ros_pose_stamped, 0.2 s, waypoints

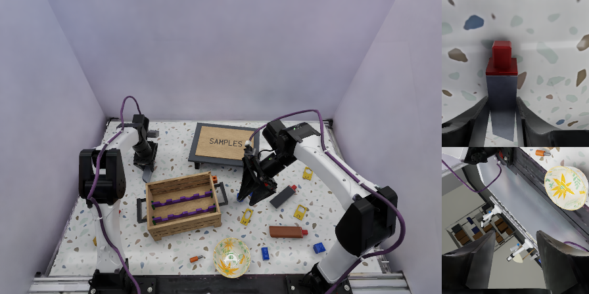R 199 -67 245, -30 72 -62, 6 -64 -77, 52. L 451 303 22, 20 -2 -98, -8 -100 0, 28. Camera -110 21 871, 62 -2 -78, -2 -100 2
right_pose: {position: {x: 0.1991, y: -0.0671, z: 0.2448}, orientation: {x: -0.896, y: -0.091, z: 0.125, w: 0.417}}
right_gripper: {position: 0.0516}
left_pose: {position: {x: 0.4511, y: 0.3033, z: 0.0218}, orientation: {x: 0.994, y: -0.042, z: 0.100, w: 0.005}}
left_gripper: {position: 0.0279}

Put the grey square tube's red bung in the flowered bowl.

right_pose: {position: {x: 0.2074, y: -0.0679, z: 0.2441}, orientation: {x: -0.900, y: -0.082, z: 0.107, w: 0.414}}
right_gripper: {position: 0.0416}
left_pose: {position: {x: 0.4491, y: 0.3033, z: 0.0249}, orientation: {x: 0.994, y: -0.042, z: 0.097, w: 0.005}}
left_gripper: {position: 0.0000}
